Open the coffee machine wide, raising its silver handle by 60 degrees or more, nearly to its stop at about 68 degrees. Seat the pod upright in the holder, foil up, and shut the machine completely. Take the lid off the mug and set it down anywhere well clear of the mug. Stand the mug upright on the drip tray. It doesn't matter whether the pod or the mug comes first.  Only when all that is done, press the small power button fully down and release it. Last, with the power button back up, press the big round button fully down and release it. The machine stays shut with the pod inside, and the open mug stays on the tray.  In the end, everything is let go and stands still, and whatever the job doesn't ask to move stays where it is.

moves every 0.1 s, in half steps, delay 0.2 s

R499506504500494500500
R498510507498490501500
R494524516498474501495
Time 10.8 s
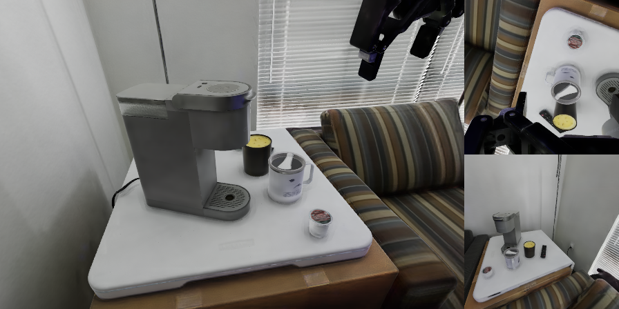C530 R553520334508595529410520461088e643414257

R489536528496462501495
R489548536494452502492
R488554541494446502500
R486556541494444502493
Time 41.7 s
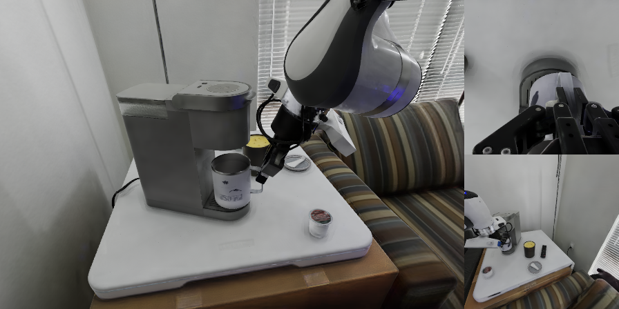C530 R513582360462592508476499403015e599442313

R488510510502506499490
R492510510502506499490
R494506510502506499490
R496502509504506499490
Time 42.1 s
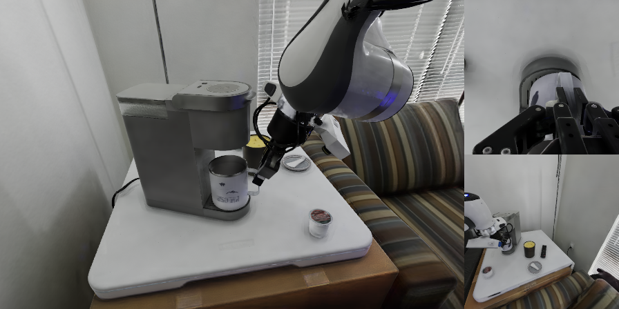C530 R512584360462592508475499403015e598444314

R498500509504506499490
R500500506502506499490
R500500506
R500500506
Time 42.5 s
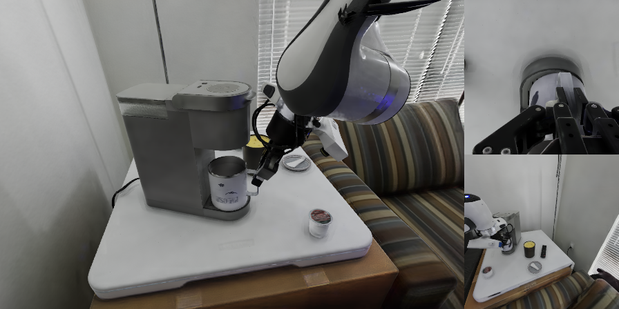C530 R511585361462592509475499403015e597444314

R500500506
hold
hold
hold
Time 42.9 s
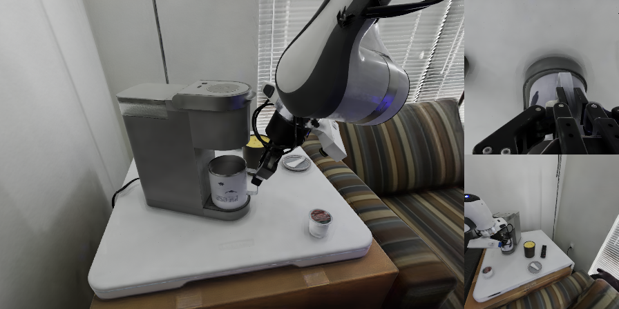C530 R511585362462592510473500404015e596444313

hold
R500498500500498500527
R502498499500498500527
R502498499500498500527
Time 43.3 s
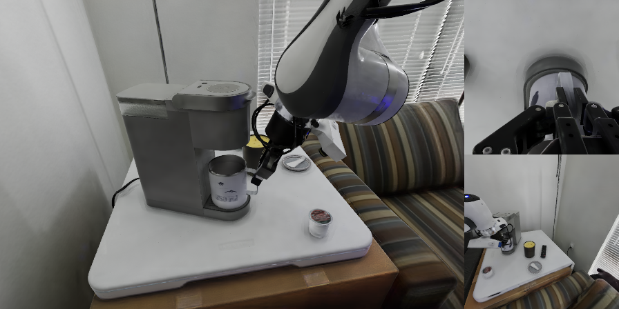C530 R511585362462592510472500404015e596444313

R503500495499498498518
R509496493499498498508
R511488493
R520466490
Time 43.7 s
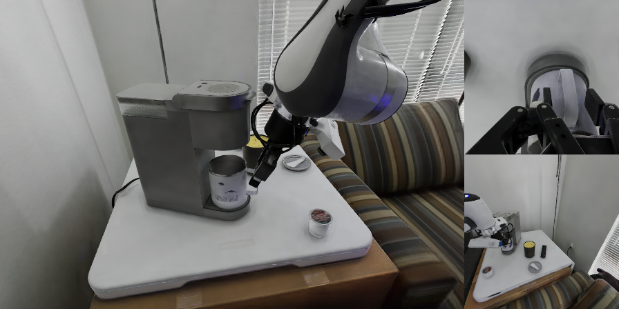C530 R511584362462592511472500404042e596444313

R530444488
R546416485499494498500
R559396482497492497500
R573376478495486495491
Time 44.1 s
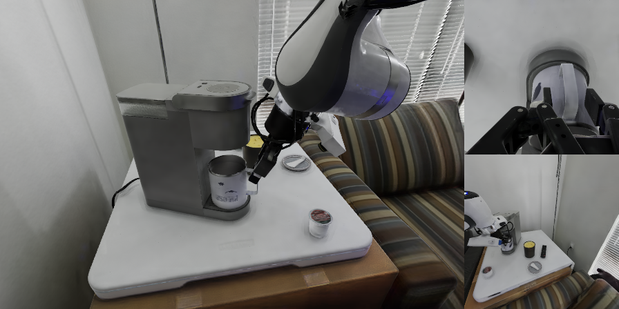C530 R511579363461591512473501404041e599440311

R580362476493480496491
R584358475493476498488
R584360473494472500494
R573380472495472504490
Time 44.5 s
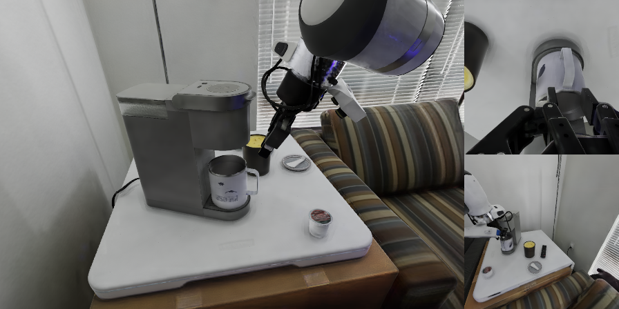C530 R517561364460591509478500402031e609430304

R560400471496472509494
R538430471497472518491
R522452473498472523495
R500480477498474532491
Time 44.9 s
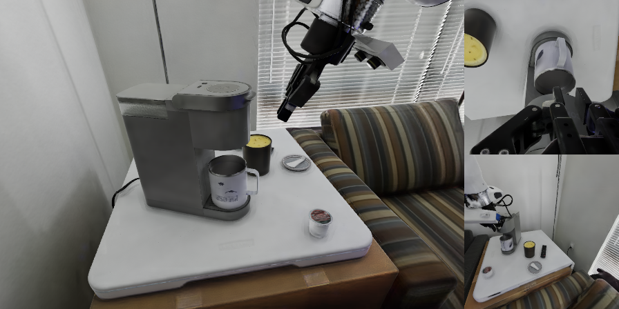C530 R525544363455589504490499401019e620421296

R483500482497474536495
R471512485498474538489
R464518489498476538494
R460516497499480535495
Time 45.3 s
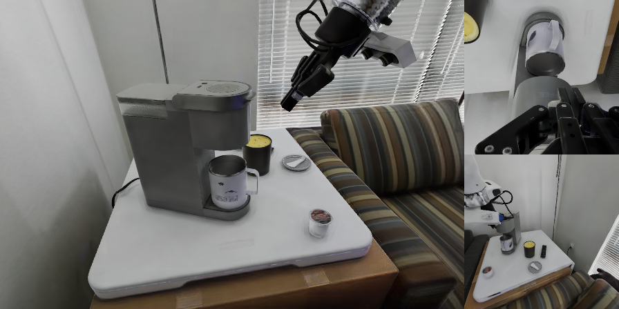C530 R524542361441581498500498400009e623420296

R465510499499486527500
R467506501498488523500
R466502499498488523500
R466502499498488523490
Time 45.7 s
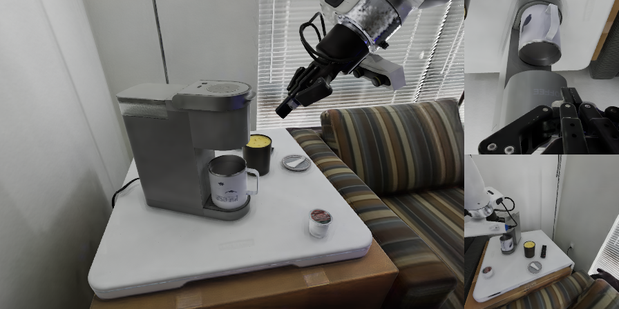C530 R521545361432573494507499400004e622422301

R468502498499488525496
R471502500500490523496
R473502499500492521500
R477498500498494517500
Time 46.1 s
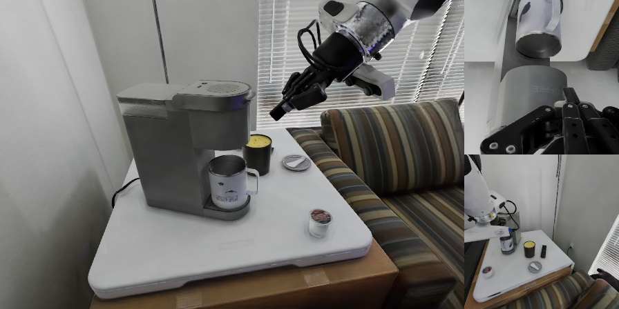C530 R518546361426567491511499401000e622424305

R481494499499494513500
R485492498499496511500
R487490497501496510500
R486490495500496508500
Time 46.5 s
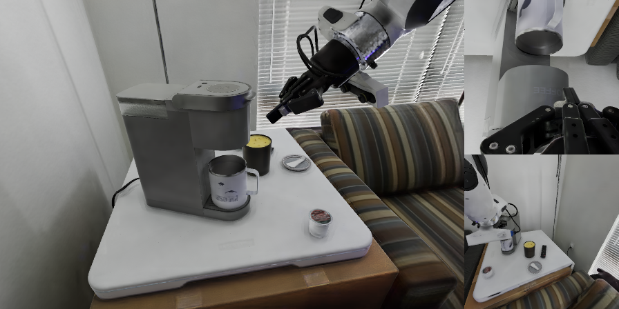C530 R517547362424565490513499401000e622425307

R488490495498496509500
R491492498500498506500
R494496500
hold
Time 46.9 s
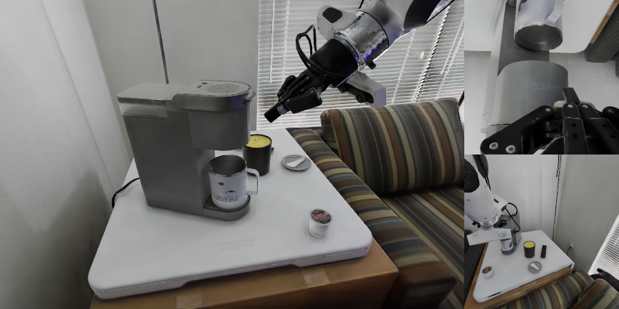C530 R516546361423563489514500401000e622426307

hold
hold
hold
hold
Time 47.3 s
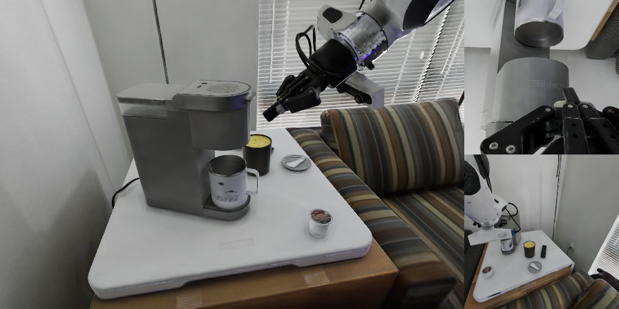C530 R515546361422562489514500401000e622426308

hold
R499498502
R497496503
R488492508
R480488512
R471482514
R467480515
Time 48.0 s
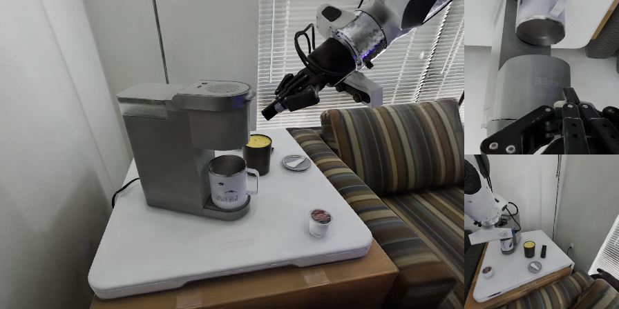C530 R514544362422561489514501401000e622426308

R472476510
R477474506
R484472502
R488468501
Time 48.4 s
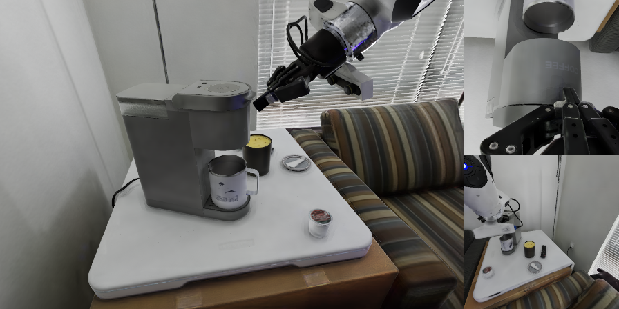C530 R510540364421560489515501401000e622426308

R486454502498500494500
R484438502500500492500
R480426501501500489500
R477418500501500487500
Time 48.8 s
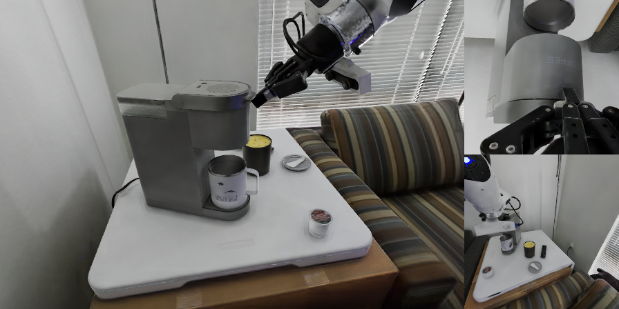C530 R510539365422562488515500401000e622425307

R473416499503502487500
R474426497502502483500
R481438497501502481500
R480442503501502481500
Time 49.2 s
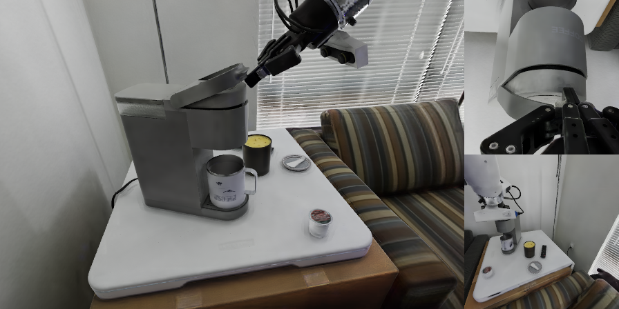C530 R506528366425566488516501401000e622423303

R475442507502502483500
R471442508502502483500
R467442509502504483500
R465442510502504483500
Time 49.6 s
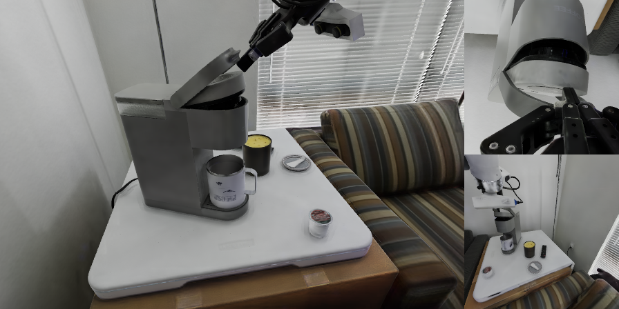C530 R503521366431572489516500401000e621422301

R463446508502504483500
R461450511502504483500
R463462510501504487500
R466470511499504490500
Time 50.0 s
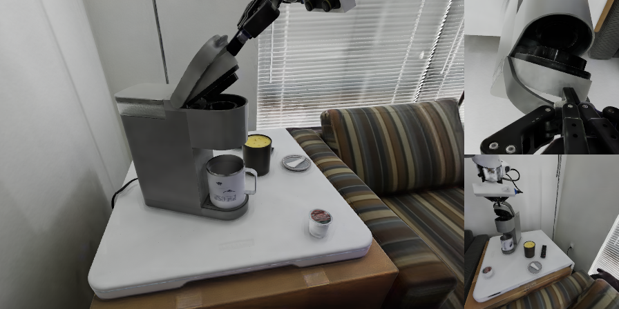C530 R498515367437577490516501401000e620423300

R474482511500502492500
R480488512500502494500
R486492510500502494500
R489494507
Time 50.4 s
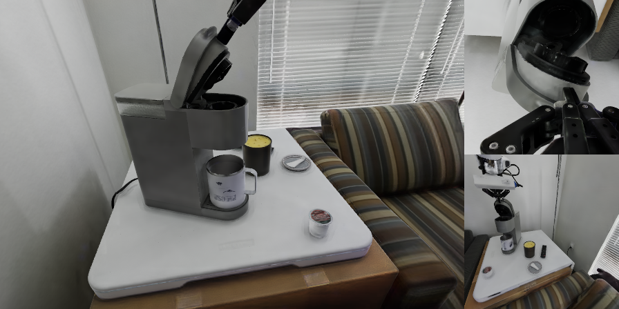C530 R495511368440579490516500401000e619423300

R491496507
R493496506
R493496506
R493496504
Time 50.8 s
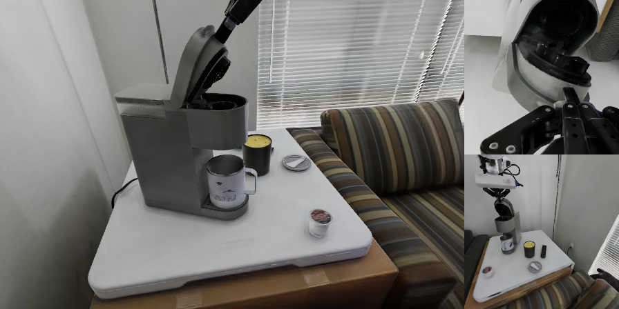C530 R494511368440580490516500401000e618424301

R495498504
R498498501
hold
hold
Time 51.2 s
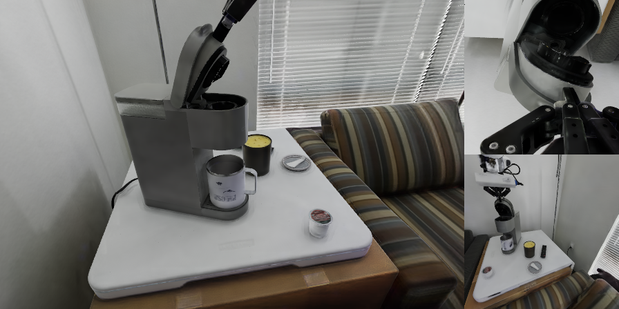C530 R493511369441580491515500401000e617424301

hold
R510496497
R519494495
R542494488
R565494480499496502500
R581518471499490502514
R590542467501484502510
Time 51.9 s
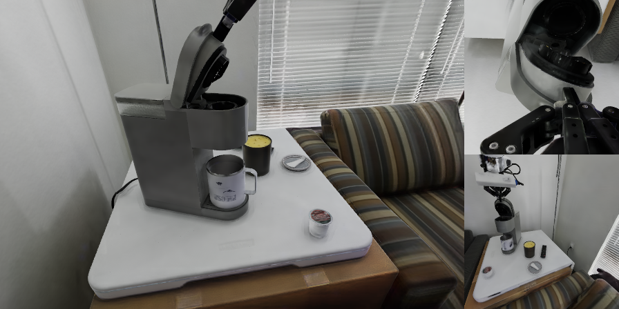C530 R495510369441580491515499401000e618423300

R589562463501480502507
R585572462501480502508
R581576461501478504509
R577576462501478504507
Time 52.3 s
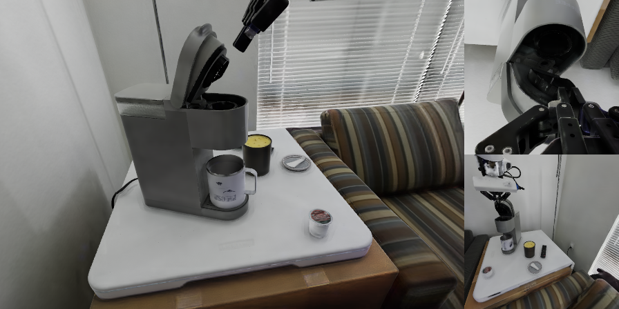C530 R505518367442580485523498403012e621422299

R561554467501482504500
R558554470502484506509
R558558470502482506509
R562570468500480506507
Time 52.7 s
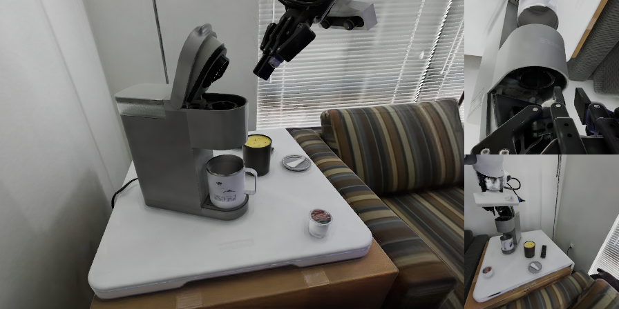C530 R514528364443580480531498405022e622422300

R551556474499484504500
R551560474500484506508
R551564474500482506508
R556574470500482506506
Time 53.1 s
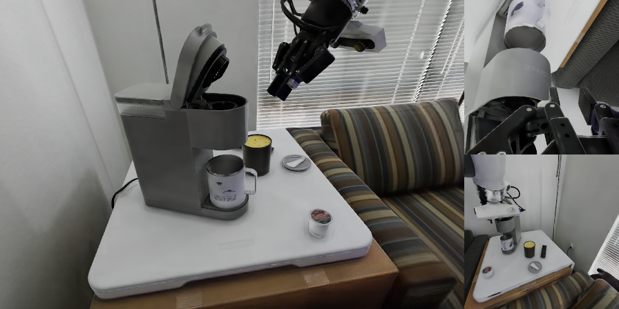C530 R521537361445579475539498408031e623423302

R545560475500486506500
R546562477500486506508
R547566477500484506508
R553574473500482506506
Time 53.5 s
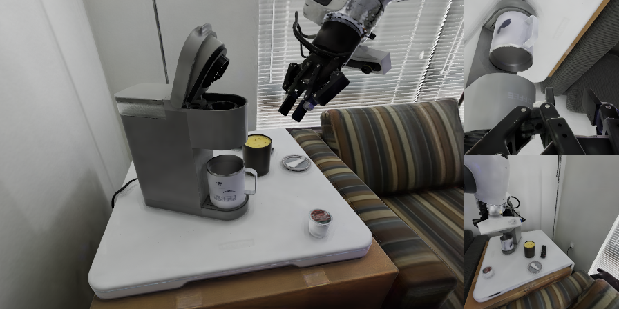C530 R527547359446579470546498411039e623425306

R546558477500486506500
R546562477500486506508
R548566478500484506508
R554576477500484506505
